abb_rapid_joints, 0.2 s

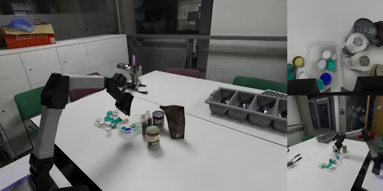R joints 5 117 99 -39 9 2, 488 18 142, 56 -10 -82, -2 -99 11, 19. Camera -49 -652 640, 65 64 -41, 68 -73 -6
MoveAbsJ [5.1,116.6,99.1,-38.7,8.9,1.7], vmax, fine, tool0;
g_MoveTo 19.4;

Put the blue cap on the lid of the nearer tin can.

MoveAbsJ [5.9,123.7,103.8,-41.5,10.7,2.2], vmax, fine, tool0;
g_MoveTo 19.6;
